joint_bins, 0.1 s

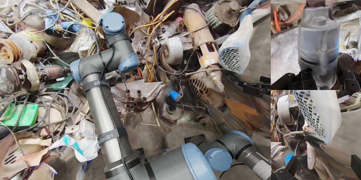R joints -73 -56 -109 -80 82 14, 374 -276 430, 44 -1 -90, -1 -100 0, 87. L joints -79 -112 -87 -74 92 187, 628 206 169, -6 3 -100, -4 100 3, 39. Camera 386 215 915, 7 -10 -99, -19 -98 9

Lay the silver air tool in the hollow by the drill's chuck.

128 128 128 128 128 128 254 128 127 127 129 128 129 1
